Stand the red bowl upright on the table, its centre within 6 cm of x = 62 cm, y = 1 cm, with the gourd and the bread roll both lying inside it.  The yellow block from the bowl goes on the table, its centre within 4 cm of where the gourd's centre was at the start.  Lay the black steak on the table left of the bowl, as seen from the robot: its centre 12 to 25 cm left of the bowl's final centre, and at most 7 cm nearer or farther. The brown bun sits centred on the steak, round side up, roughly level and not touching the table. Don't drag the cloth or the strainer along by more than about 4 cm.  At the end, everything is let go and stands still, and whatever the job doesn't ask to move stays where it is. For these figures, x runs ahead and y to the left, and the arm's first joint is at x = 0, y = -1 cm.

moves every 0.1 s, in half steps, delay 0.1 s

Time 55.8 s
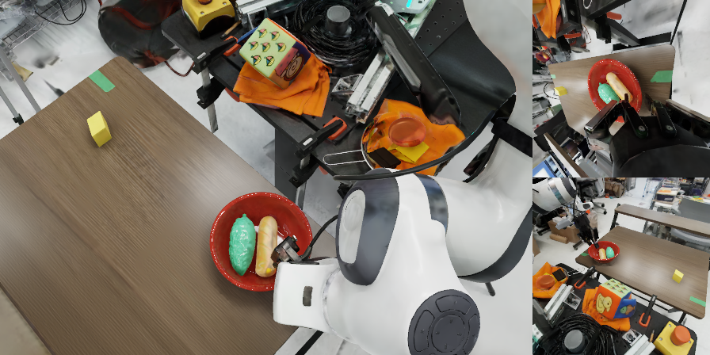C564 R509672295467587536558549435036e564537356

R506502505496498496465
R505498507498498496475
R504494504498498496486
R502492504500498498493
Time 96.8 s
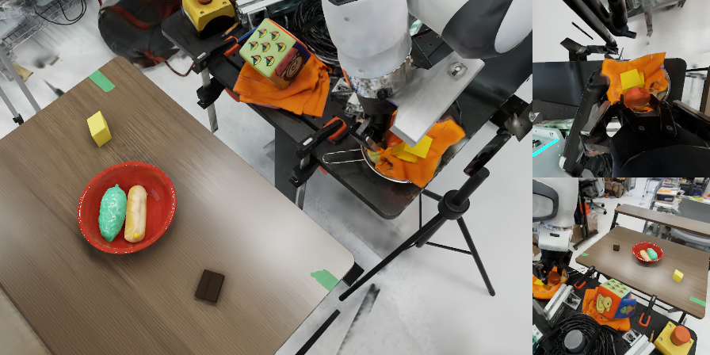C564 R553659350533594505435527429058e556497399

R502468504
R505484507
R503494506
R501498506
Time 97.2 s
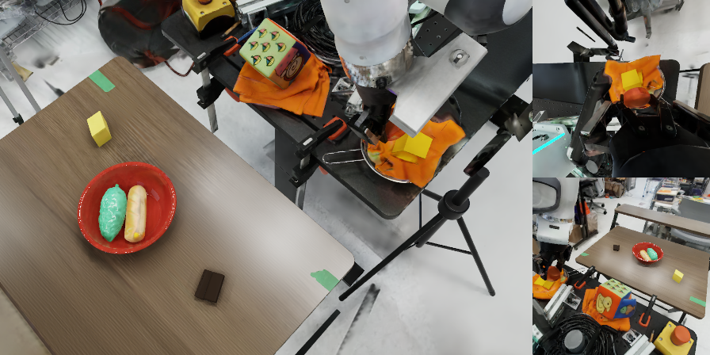C564 R553655350534594504435526429058e554495404

R502500504
hold
hold
hold
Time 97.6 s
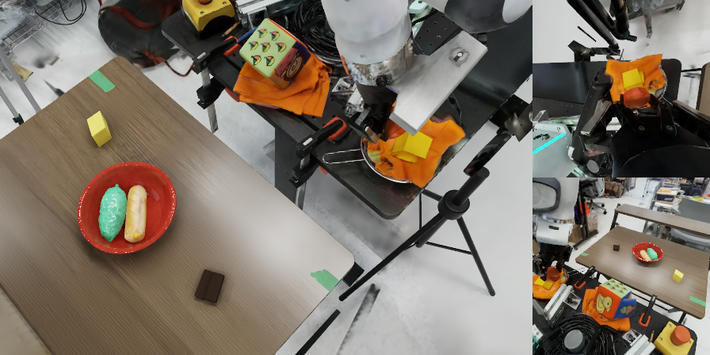C564 R553655350534594504435527429058e554495405

hold
hold
hold
hold
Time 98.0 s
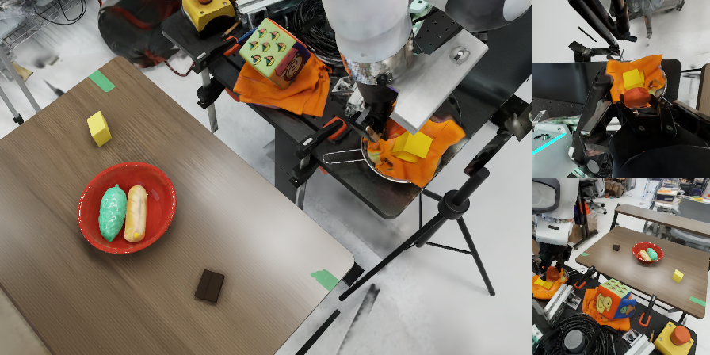C564 R554655350534594504435527429058e554495405

hold
R483490486492486503490
R469478472483474506490
R454470459475460507490
R447466450471454507490
R440472445471452507490
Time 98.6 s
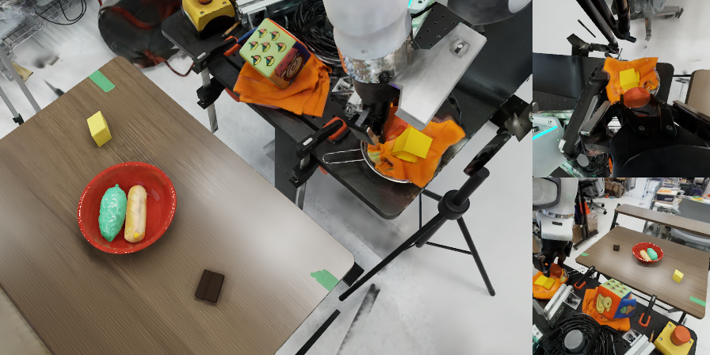C564 R549652346530595500445517418058e553494407

R434480444471450509490
R430494444473448509490
R428502444475448511490
R426512442476448513490
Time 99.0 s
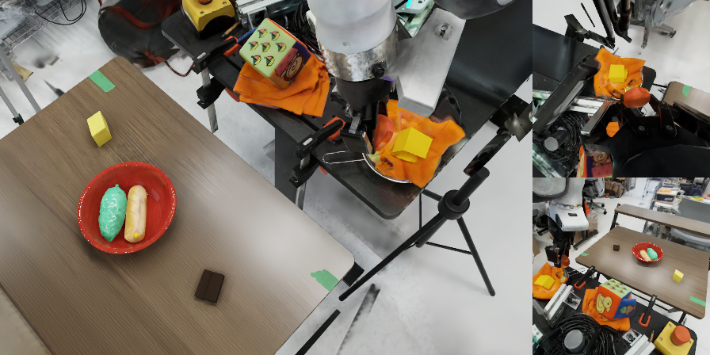C564 R541648339527596493467502406058e552494409

R426520440476450513490
R426526440478450516490
R424528437480450516490
R426530438480448518490
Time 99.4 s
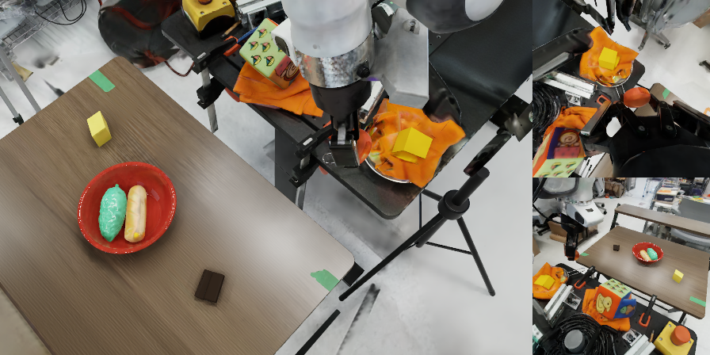C564 R532648333523596487491489401058e551495405

R427530436480448518490
R429532436480448518490
R429532436480450518490
R429532434482450520490
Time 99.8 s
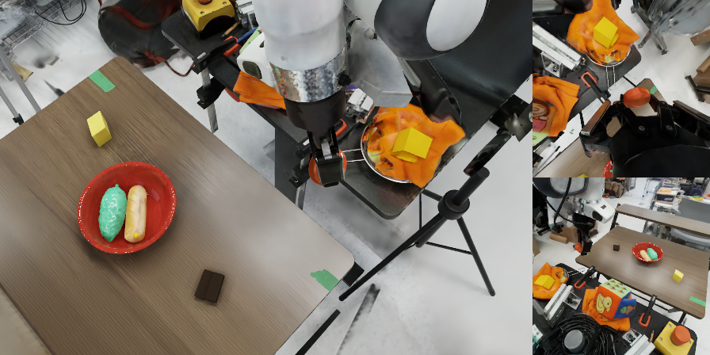C564 R522649325519596481517478404058e550498398

R429532434482450520490
R431534434481450522490
R431534434481450522490
R431536436483448522490
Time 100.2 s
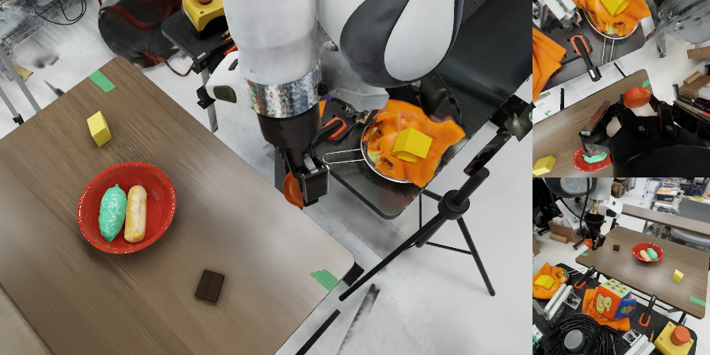C564 R513650318514596475542472414058e548501392

R431536436483448522490
R431536434483450524490
R431536434483450524490
R433538434485450527490
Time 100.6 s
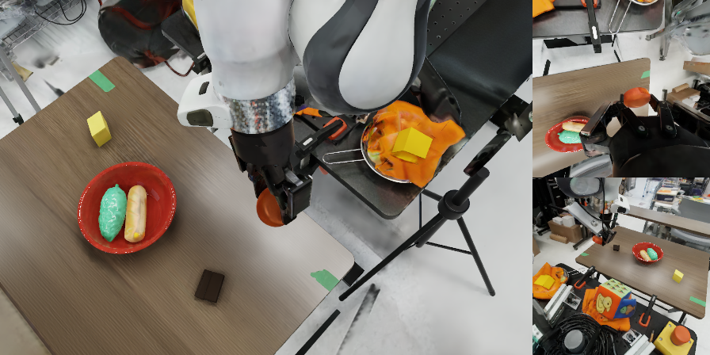C564 R503651310510595470565471430058e545504387

R433538434485450527490
R433540434485450527490e449550448
R433540434487452527490e445552450
R433542434487452527490
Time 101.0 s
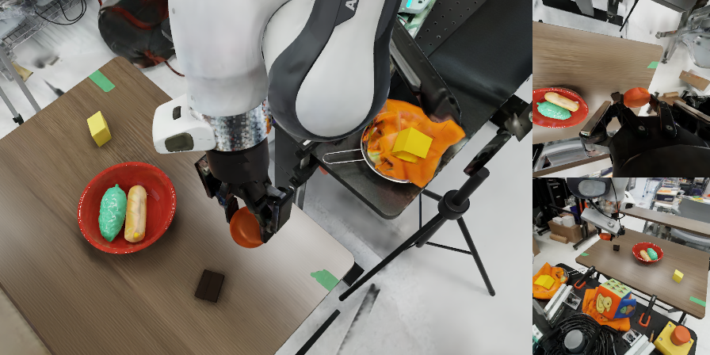C564 R494652303505593465583476450058e540508383

R433544434487452529490
R439550437487458525490
R446556442490464521490
R455556449492472517490
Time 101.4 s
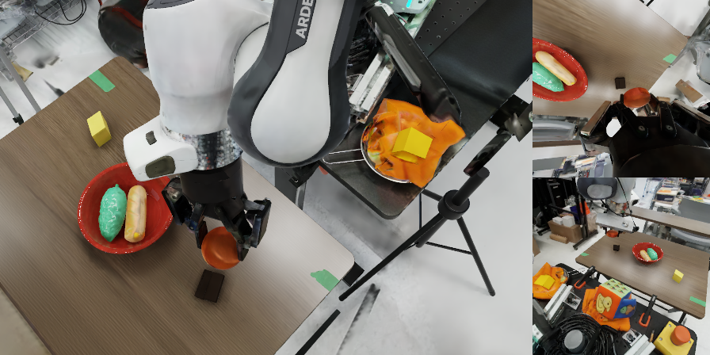C564 R485653296502592460594485471058e535512379

R466560458495482511490
R478560465497490506490
R485558472498494504490
R488554477
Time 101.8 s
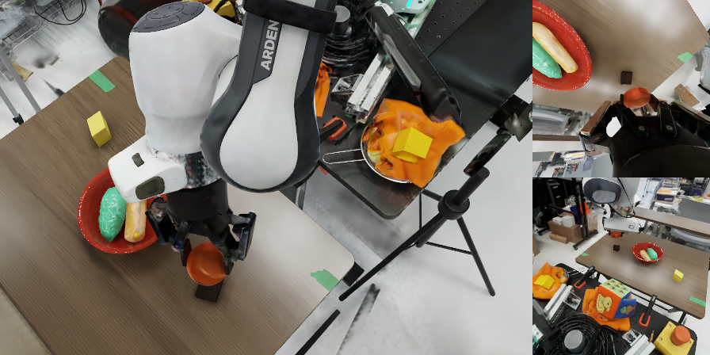C564 R481658292501591459597489477058e531517376

R490552479
R490550481
R490548481
R492546483
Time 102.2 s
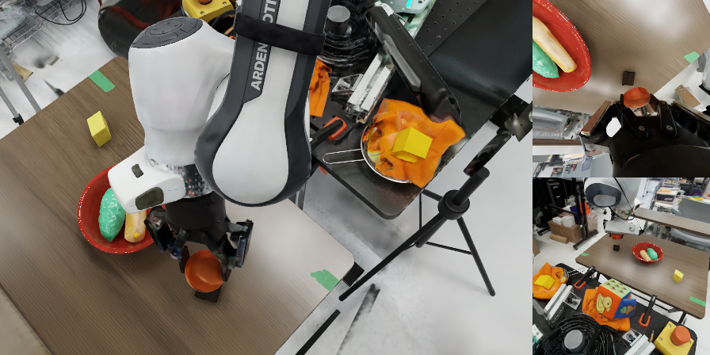C564 R480661291500591458597489478058e530519374

R494540485
R495536487
R497532488
R497530490
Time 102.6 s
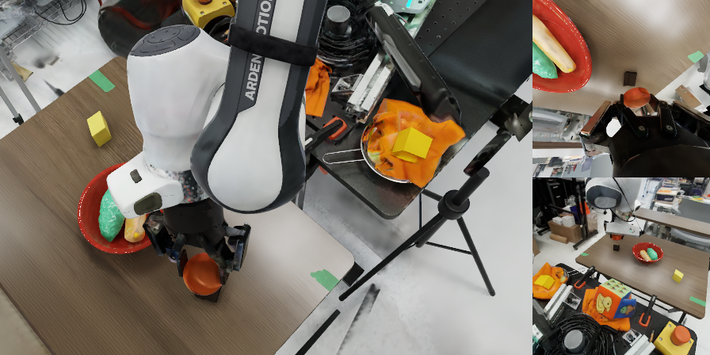C564 R479662291500591458597490478058e529521373

R499530490
R499528492
R497522494
R496512496
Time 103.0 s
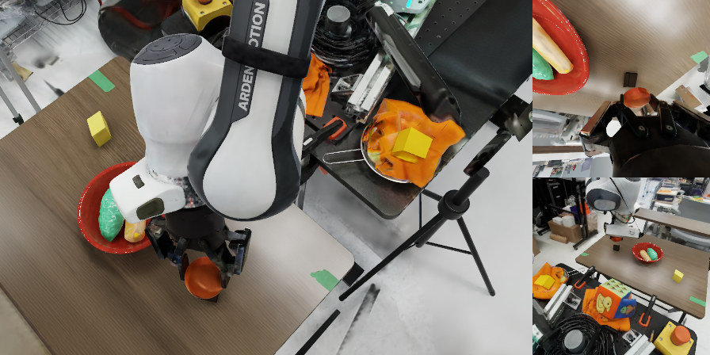C564 R479665290501591458597489478058e528523372

R498502496
R500496498
R502492500
R502494502
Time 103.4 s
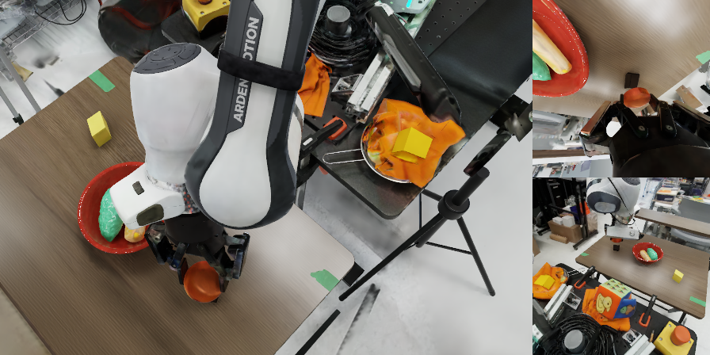C564 R479666289500591458597490479058e527524371

R504494504
R504494504
R504494504
R504494504
R504494504
R504496504
R504496504
R504498504
R503498506
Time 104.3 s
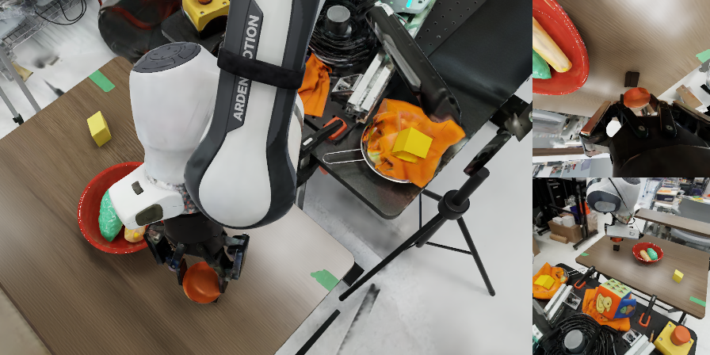C564 R479666289500590457597490479058e527524371

R503500506
R504500504
hold
hold
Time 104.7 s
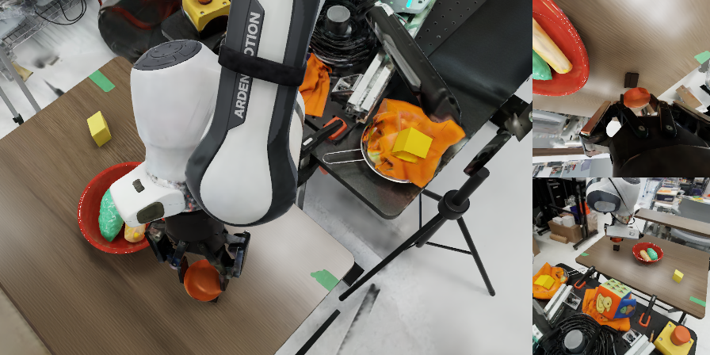C564 R479666289500591458597490479058e527524371

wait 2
R500516500
R500530502
R500540502
R498538500
R492540497
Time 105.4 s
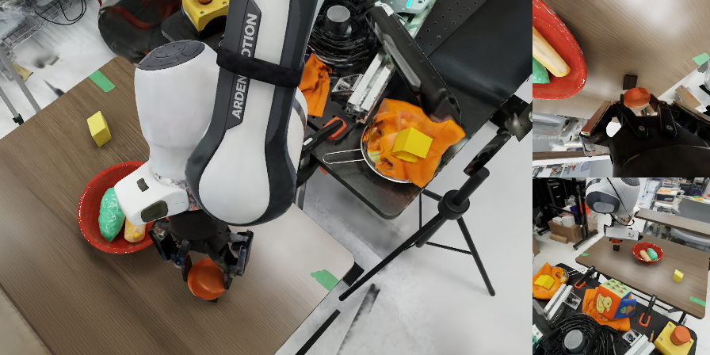C564 R480668291501591458597489479058e527524371

R489538495
R487538491
R485532486
R484532484
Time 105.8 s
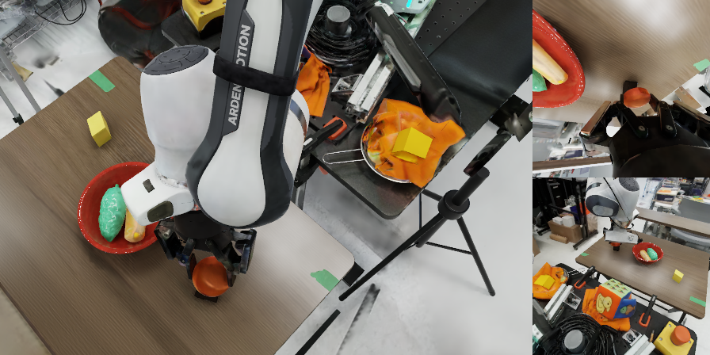C564 R481671292502591458597489479058e526526370

R484534482
R484536482
R484534484
R484530484
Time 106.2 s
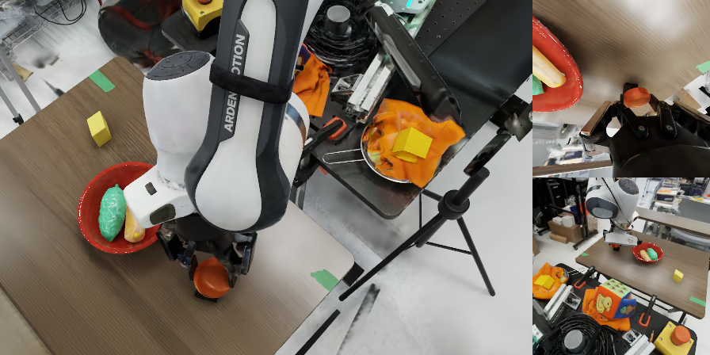C564 R481673292502591458597489479058e525527370

R482524484
R482520484
R484518484
R484518484
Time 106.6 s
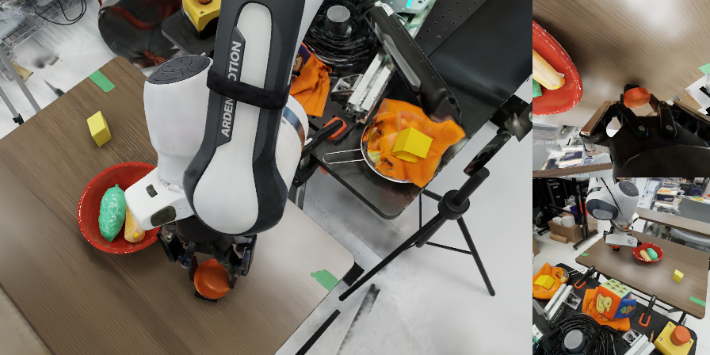C564 R481674292501591458597489479058e524529369

R487516487
R491514491
R495508493
R498502498
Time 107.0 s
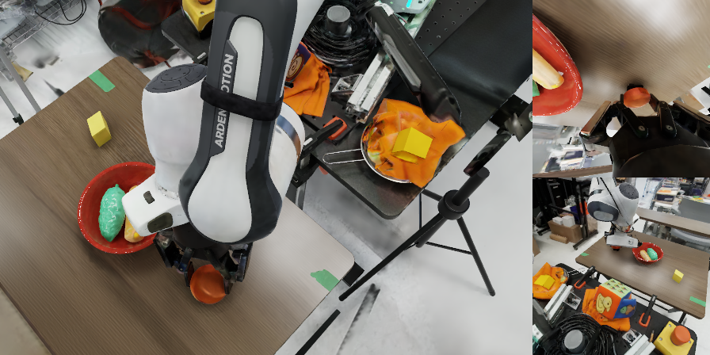C564 R479676290500591458597490479058e523531368

hold
R502494500
R502494502
R502494502
R502496502
R502496502
R502496502
R502496502
R502496502
R502496502
R502496502
R502496502
R504498504
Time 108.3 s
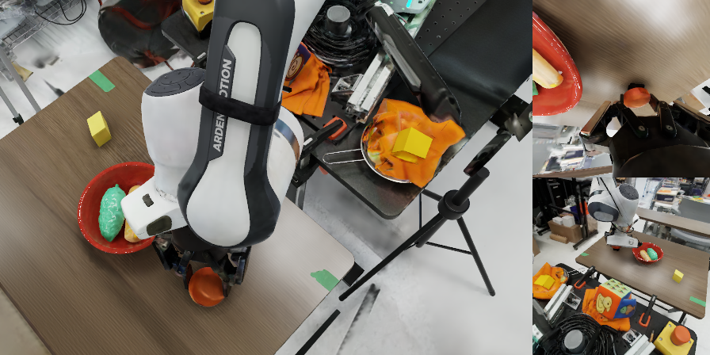C564 R479676289500591457597490479058e523531368

R504498504
R504500504
R504500504
R504500504502500498526
R504500504500500498526
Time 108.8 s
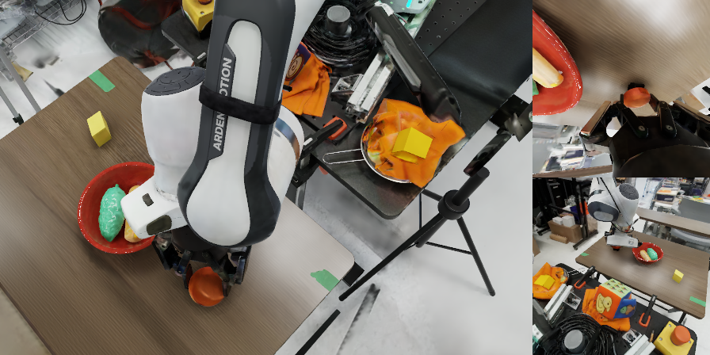C564 R479676290500591458597490479058e523531368

R502500502500500498526
R502500500500500500517
R500500500500500500508
hold
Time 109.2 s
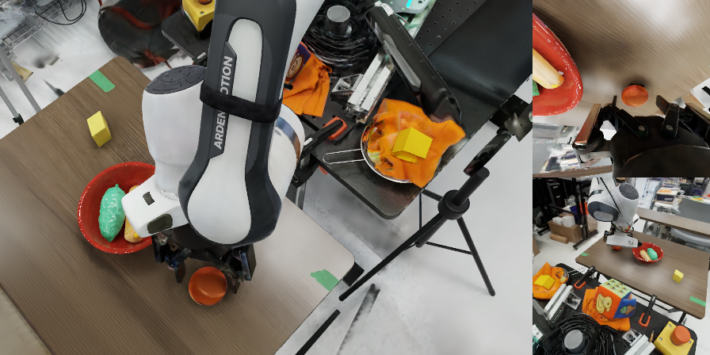C564 R479676290500591458597490479084e523530368

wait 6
R500476500
R500450498
R502428500512500499500
R504414502524500499500
R510410505536500498500
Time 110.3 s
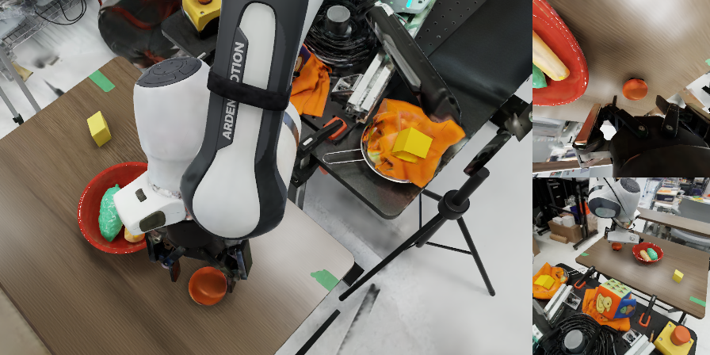C564 R477669289501592461597490479084e528526369

R515410508542502501500
R515414510546502501500
R509418513546502503500
R499426508544502503500
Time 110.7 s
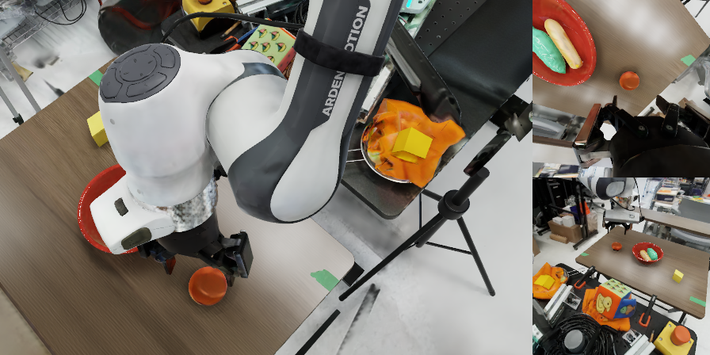C564 R480655291502598482597494478084e540520370

R492430501542502505500
R487456493528502503500
R485478488518502504500
R487496489510500505500
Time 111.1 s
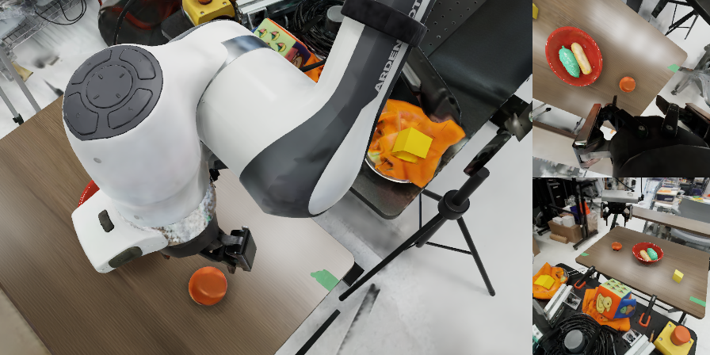C564 R481645292503600498597497476084e546518370

R487506489506500505500
R487508487505498507500
R490508485503498506500
R490508485504498504500
